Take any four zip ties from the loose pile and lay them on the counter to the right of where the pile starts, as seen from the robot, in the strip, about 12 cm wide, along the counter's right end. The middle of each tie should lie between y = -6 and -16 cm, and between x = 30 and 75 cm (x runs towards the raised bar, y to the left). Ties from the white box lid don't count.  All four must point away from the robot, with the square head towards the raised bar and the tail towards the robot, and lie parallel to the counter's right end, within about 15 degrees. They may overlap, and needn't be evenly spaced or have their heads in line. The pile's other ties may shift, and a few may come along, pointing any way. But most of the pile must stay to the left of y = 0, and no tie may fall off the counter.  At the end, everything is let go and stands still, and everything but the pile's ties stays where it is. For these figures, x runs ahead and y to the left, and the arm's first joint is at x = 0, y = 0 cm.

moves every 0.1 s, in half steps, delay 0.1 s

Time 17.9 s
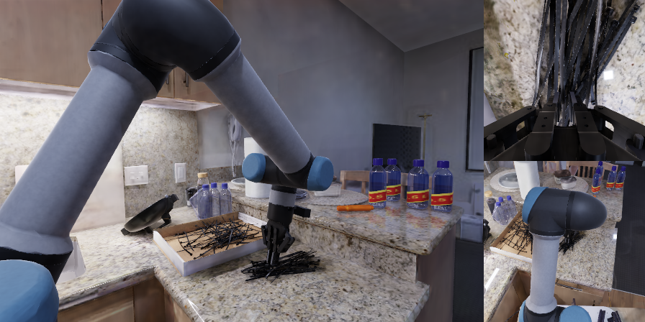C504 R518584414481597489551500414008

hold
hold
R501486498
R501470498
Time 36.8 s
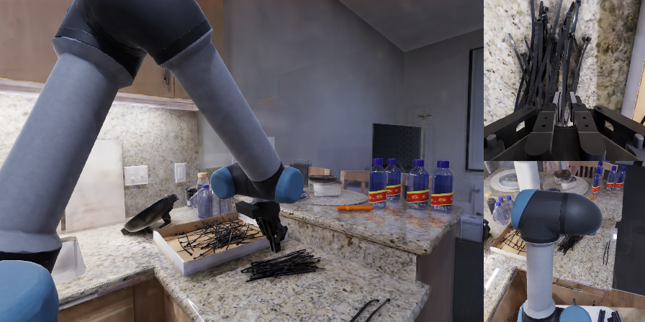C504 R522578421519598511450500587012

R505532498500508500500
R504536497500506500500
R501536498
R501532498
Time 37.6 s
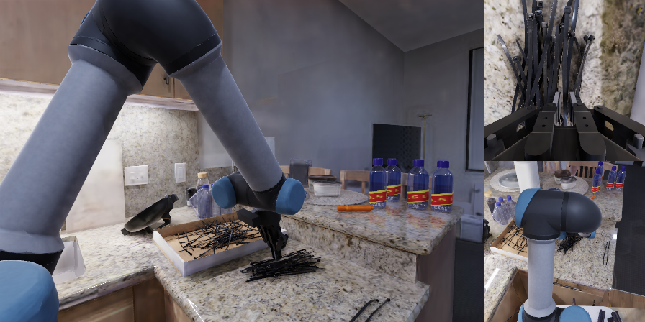C504 R523584421520597511453500588012

R499508497
R499506497500500500488
R499504497500500500488
R499502497500500500488
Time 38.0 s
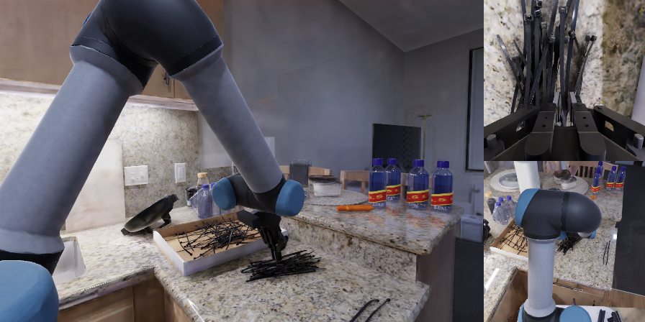C504 R523585421520597511453500588012

R499502497
hold
hold
hold
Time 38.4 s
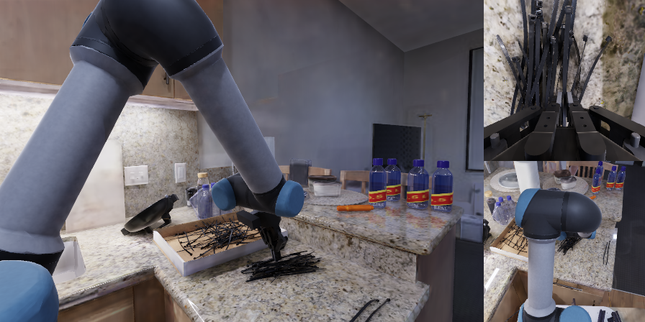C504 R523585421520597511453500588004

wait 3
R499486497
R499468497
R504436488
R510404480
R535396444
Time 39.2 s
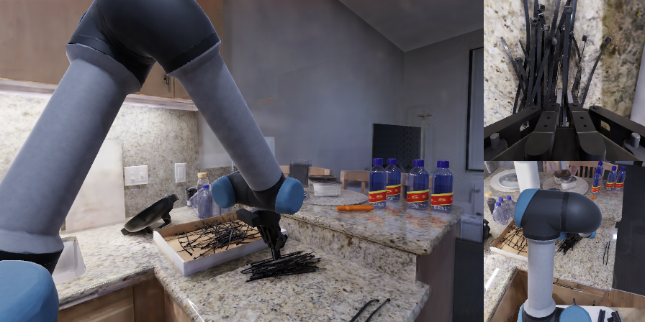C504 R522583421519598510453500588004

R558396406
R571412383
R577430371
R568448384
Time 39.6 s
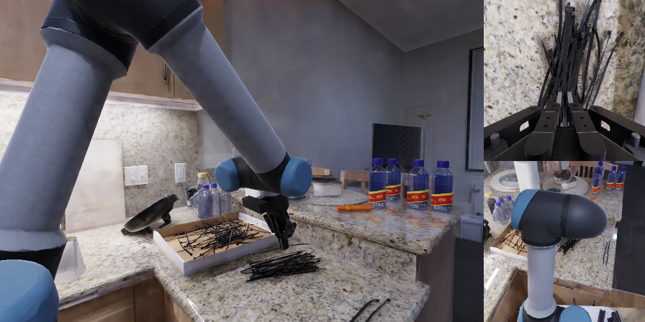C504 R528572411519598510453500588004

R558460401
R540472433
R525480459
R513484478
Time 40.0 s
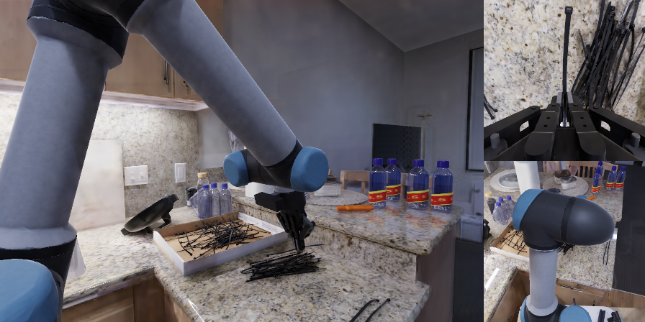C504 R535568399519598510453500588004

R507488490
R504490497
R500494500
R498496504
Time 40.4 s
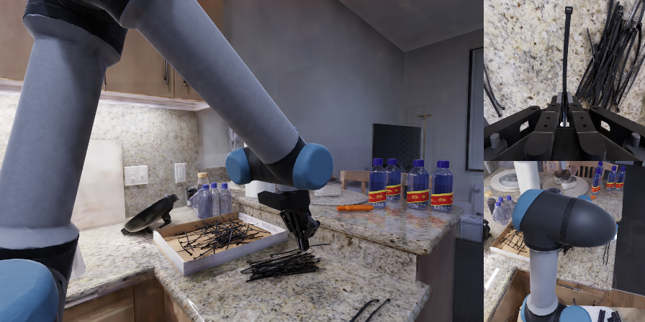C504 R537566397520597510453500588004

R498500504
R498502504
R498502504
R498502504
R498502504
hold
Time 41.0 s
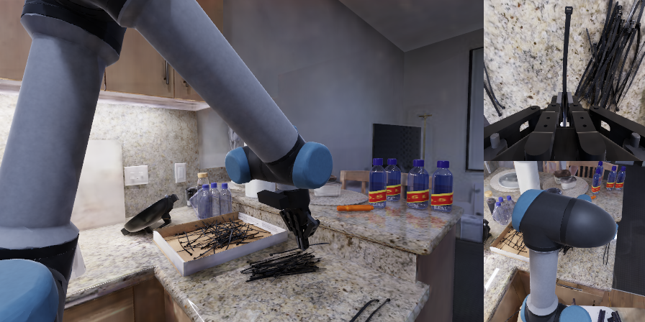C504 R536566397520597511453500588004

hold
hold
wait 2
R508502488500460500496
R513504478500420500496
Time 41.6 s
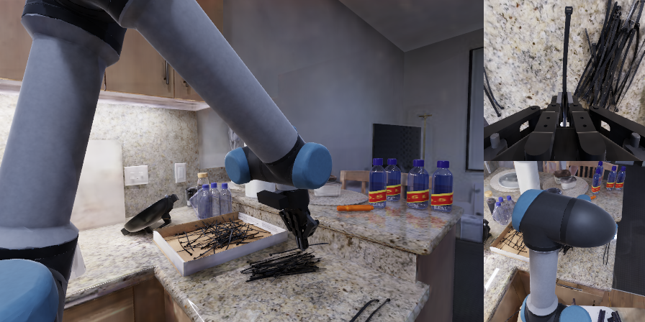C504 R536566397520597511452500588004

R518508469500382500496
R521508461500356500496
R522508455500344500496
R521506453501336498496
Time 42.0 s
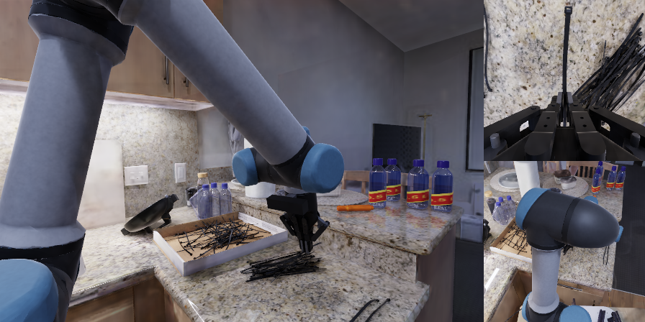C504 R538567394513598517421500561004

R523506449503330499496
R524506447503326499496
R525508445502320501496
R524508443502316501496
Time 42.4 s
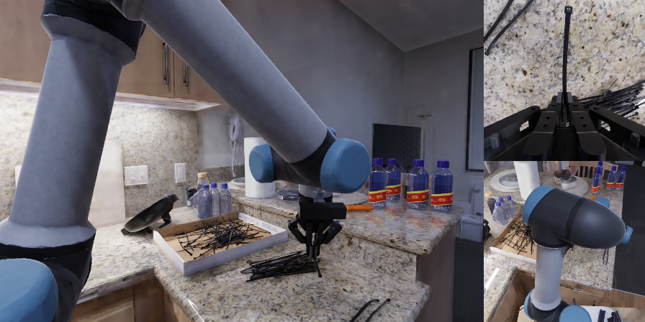C504 R541568389501598521400500504004

R526508439502312501496
R527510437501306503496
R527510435503304504496
R529510432501300503496
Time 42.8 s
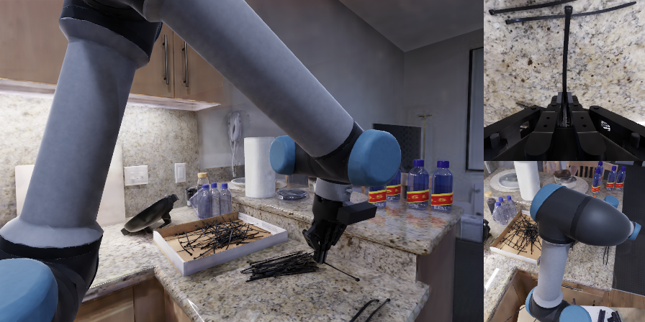C504 R543569384488598517418500443005

R532512431501298503496
R533512429501296503496
R535516430500296504496
R534520432500296504496
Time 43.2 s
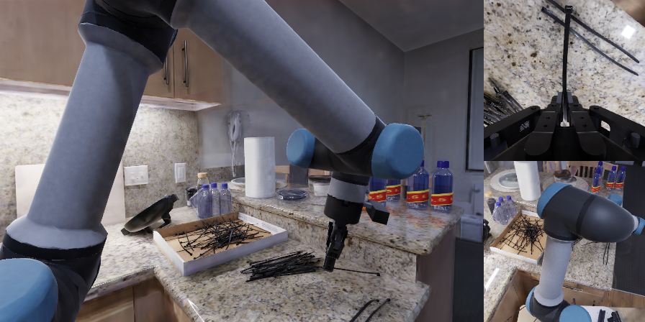C504 R546570377480598505474500404005

R534530436500322504496
R532540440498346504496
R526560452498390504496
R520578465499430502496
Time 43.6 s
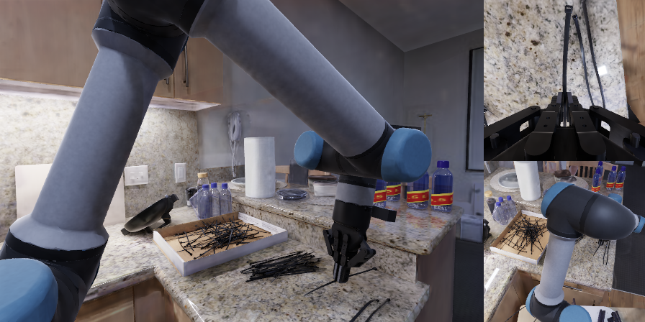C504 R550573370481598491542500409005

R512578477499462502496
R504574487499482502496
R500554491499492502496
R499536493
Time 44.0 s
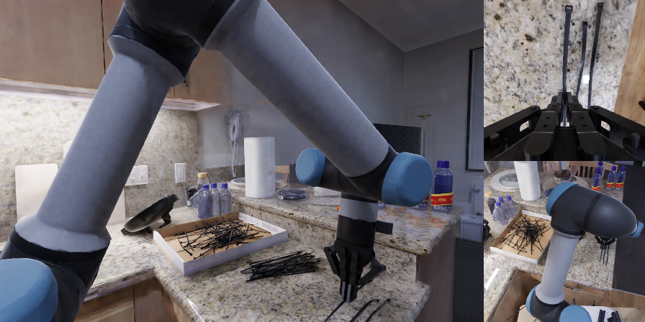C504 R552582367483598486561500421005

R498522495499498502514
R498512495499500502507
R497506496500500500507
R497502496500500500507
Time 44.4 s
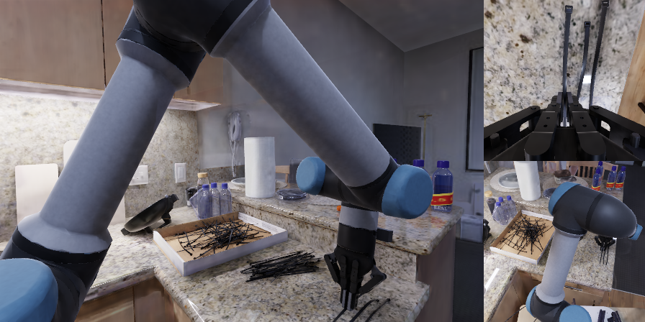C504 R552585367482597486562500422009

hold
hold
R500496500
R502496501
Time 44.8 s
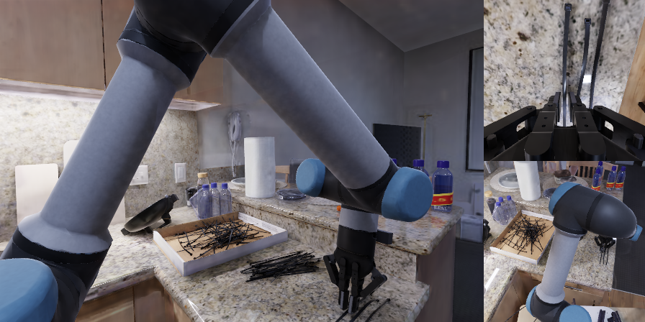C504 R552586366482597486562500422011

R502494501
R502494501
R502496501
R502496501
R502478501
R502460501
R486436520500504500500
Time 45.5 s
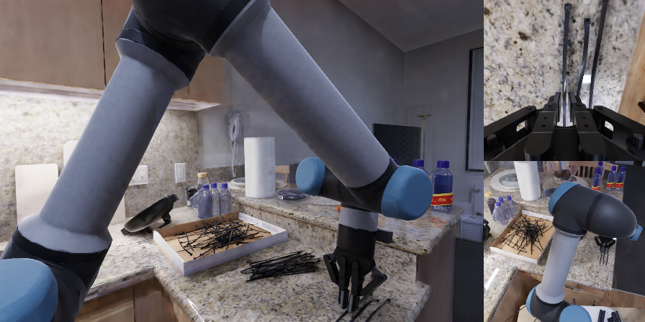C504 R552585366482597486562500422011

R471418537500508500500
R437430578500524500500
R407448612502538501500
R383470641502552501500
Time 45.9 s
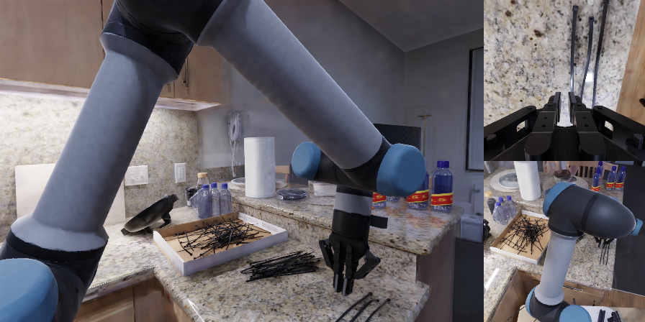C504 R549577370482597486559500419011

R367484660502560501500
R359494667500564500500
R354500669500566500500
R362506657500560500500
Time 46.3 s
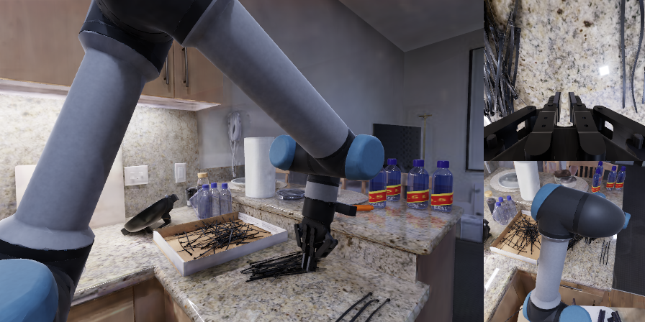C504 R534574388479597491539500408011

R373510644500554500500
R403522610500538500500
R427536580499524502500
R454534548499514502500
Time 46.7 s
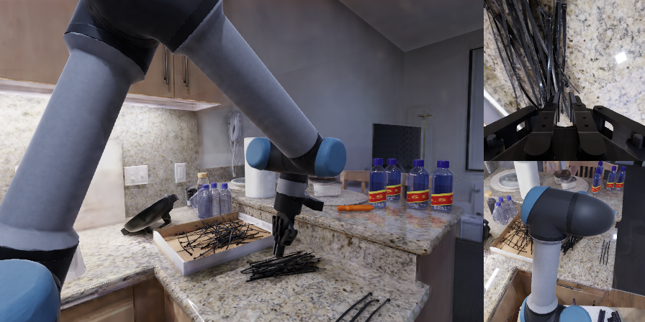C504 R520574405479598496517500401011

R471530528499506502500
R481522515
R489516508
R491512505
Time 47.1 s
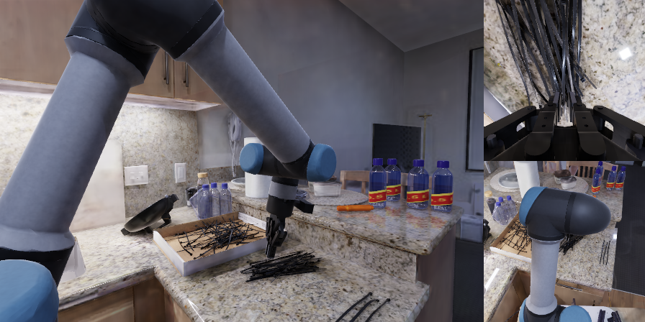C504 R516577410479598497513500401011

R492512503
R495510502
R496508500
R498504499
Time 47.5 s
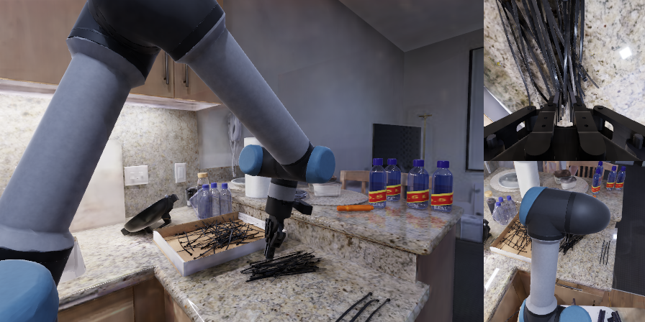C504 R515578410478598497513500401011

hold
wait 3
R500508500
R497518501
R497528501
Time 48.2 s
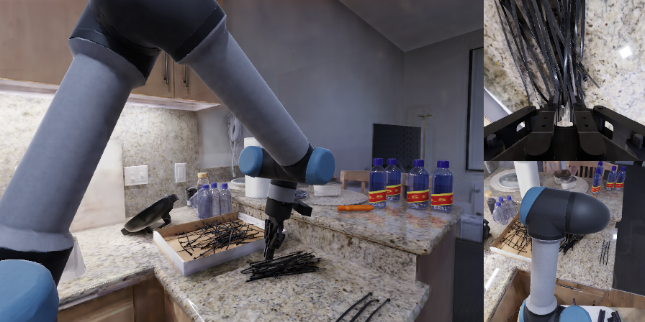C504 R515579410478597497513500401011

R497534501
R497534501
R497530501
R498522499
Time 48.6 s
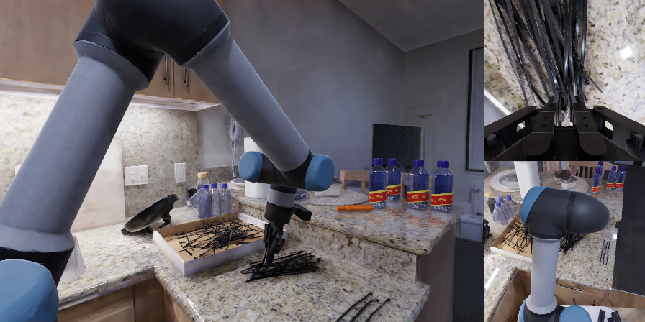C504 R515582410478597497513500401011

R498516499
R500510500
R500506500
R500504500500502500489
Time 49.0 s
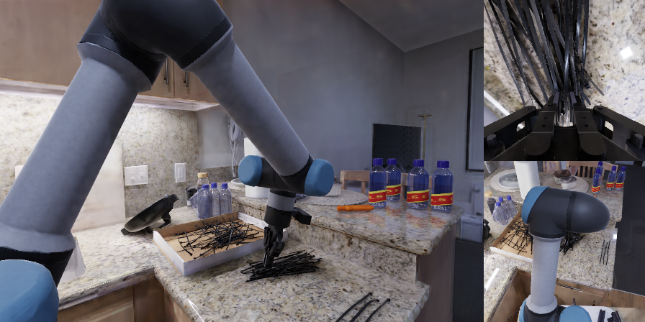C504 R515584410478597497513500401011

R500502500500502500489
R500500500500502500489
hold
hold
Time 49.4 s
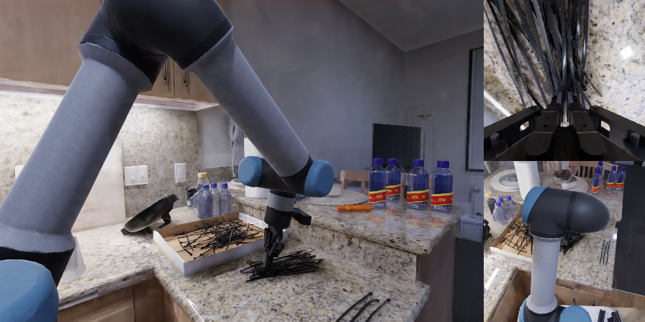C504 R515585410478597497512500401004

hold
R500484500
R500470500
R504440496
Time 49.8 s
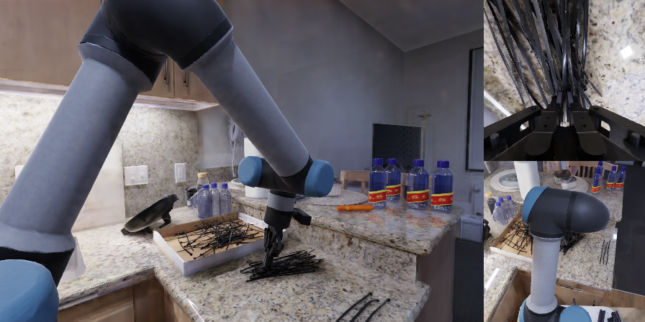C504 R514585410478597497512499401004

R511412492
R537406461
R563410431
R580430410
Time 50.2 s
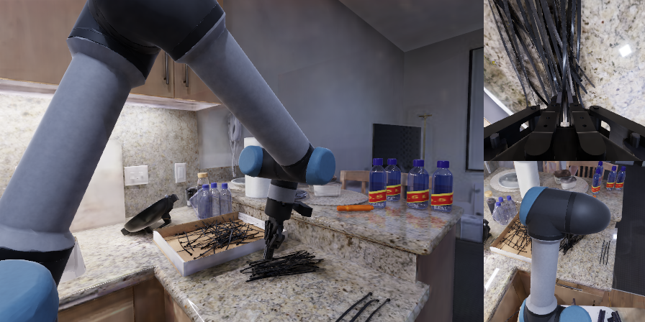C504 R515577408477597496512499401004

R588448399
R579464408
R569474420
R548482443
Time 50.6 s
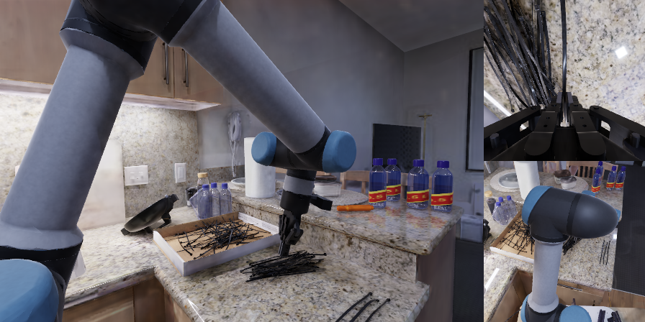C504 R525571397477597497512500401005

R531486464
R517490479
R510492489
R505494494
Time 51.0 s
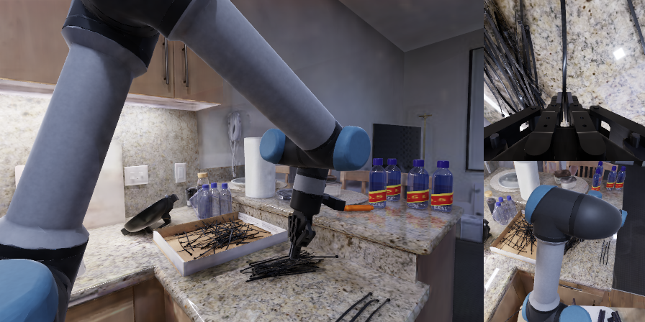C504 R529570392477597497512500401005

R501496498
hold
R496500503
R496500503
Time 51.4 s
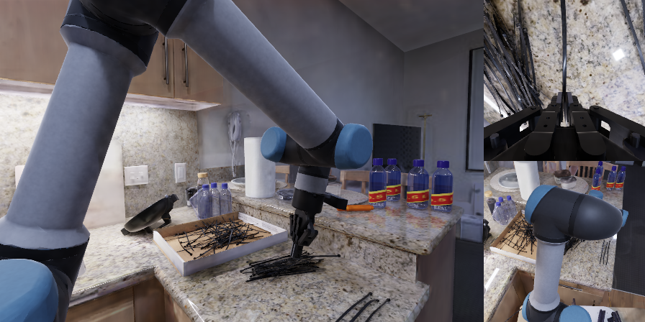C504 R530569391478597497512500401005

R496502503
R496502503
R498502504
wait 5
R513502482502488501496
R528504462502474501496
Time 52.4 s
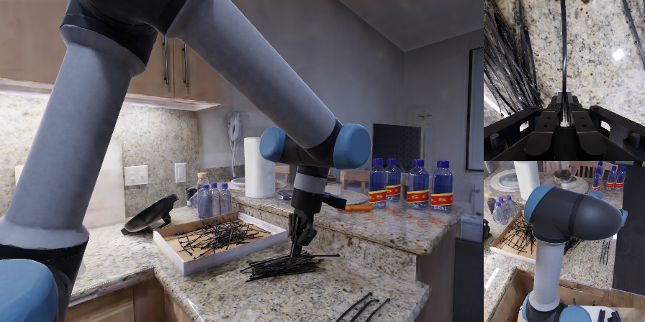C504 R530569392478597497512500401005

R551508429500452500496
R570510399500434500496
R589524374500420500496
R599538359499410502496
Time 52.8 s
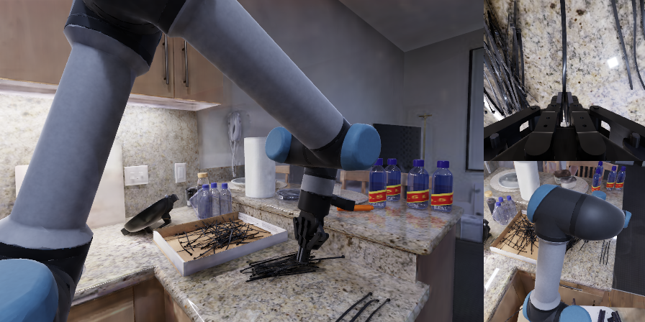C504 R535570385479598494529500404005

R584564381499428502496
R561588408497450501496
R538588441497472501496
R520584463497486501496
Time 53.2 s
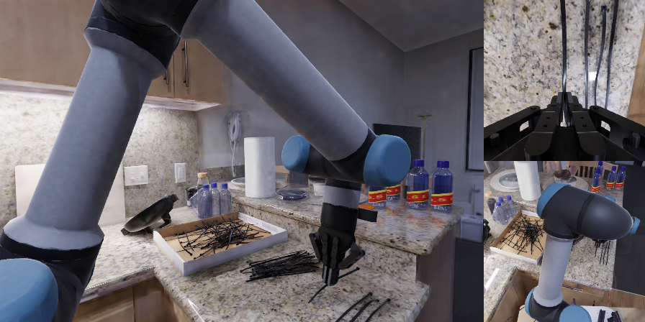C504 R545576371482598488556500417005

R511560478499494502496
R504540487
R500524491500498500514
R499514493500500500507
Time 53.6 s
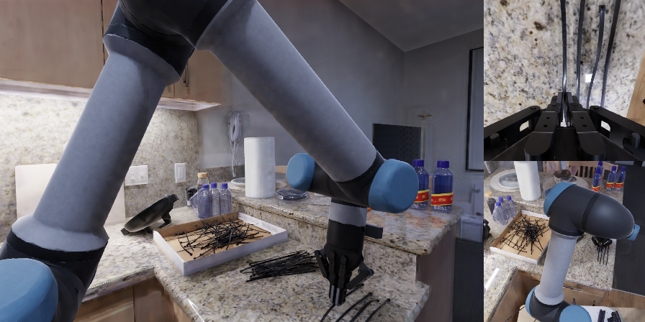C504 R547584368482597487560500420005

R498510495500500500507
R500506496500500500507
R500504496
hold
